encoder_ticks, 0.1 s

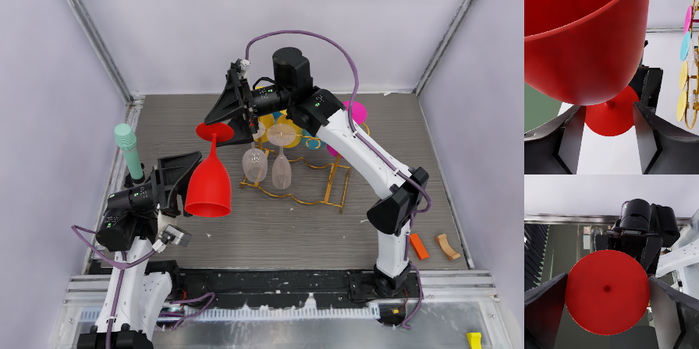R joints 42 111 123 -20 -63 79, 229 128 454, -27 96 -5, 6 -4 -100, 76. L joints 3 40 32 77 74 33, 161 156 433, 17 -95 26, 21 -22 -95, 46. Camera -170 25 965, 50 2 -87, -1 -100 -2
2527,3312,3442,1819,1332,2948,76,2086,2509,2407,2929,2891,2419,46

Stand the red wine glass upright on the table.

2527,3313,3447,1813,1334,2956,35,2081,2540,2424,2895,2849,2436,46
